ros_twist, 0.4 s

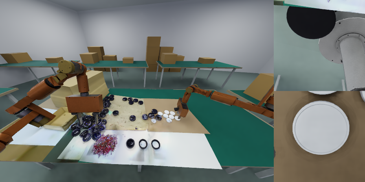R 850 -402 49, 0 0 -100, 95 -30 0, 57. L 632 261 265, -35 0 -94, 3 -100 -1, 76. Base. Camera 366 0 635, 84 -1 -54, -1 -100 0

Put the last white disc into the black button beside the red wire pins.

right_twist: {linear: {x: -0.002, y: 0.001, z: -0.019}, angular: {x: 0.02, y: 0.00, z: 0.01}}
right_gripper: {position: 0.057}
left_twist: {linear: {x: 0.000, y: 0.000, z: 0.000}, angular: {x: 0.00, y: 0.00, z: 0.00}}
left_gripper: {position: 0.076}
cmd_vel: {linear: {x: 0.000, y: 0.000}, angular: {z: 0.002}}
